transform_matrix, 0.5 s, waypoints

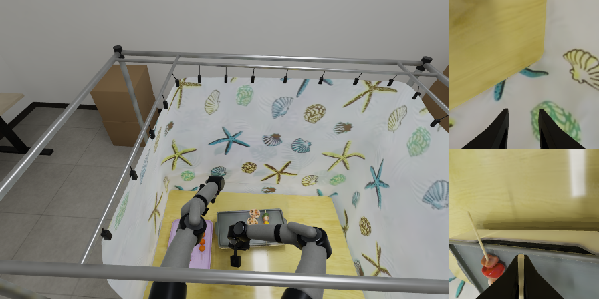R 353 -92 120, 6 -50 -86, 20 85 -48, 3. L 576 167 182, 28 60 -75, 3 78 63, 24. Camera -65 16 1212, 69 2 -72, 6 -100 2
right matrix: -0.977 0.204 0.056 0.353 0.150 0.854 -0.499 -0.092 -0.149 -0.480 -0.865 0.120; gripper: 0.003
left matrix: -0.960 0.028 0.279 0.576 0.197 0.777 0.598 0.167 -0.200 0.629 -0.751 0.182; gripper: 0.024

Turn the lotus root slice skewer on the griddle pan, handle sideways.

right matrix: -0.987 -0.001 0.160 0.363 -0.077 0.881 -0.467 -0.097 -0.141 -0.473 -0.870 0.120; gripper: 0.000
left matrix: -0.961 0.021 0.277 0.576 0.193 0.770 0.608 0.167 -0.200 0.638 -0.744 0.182; gripper: 0.025
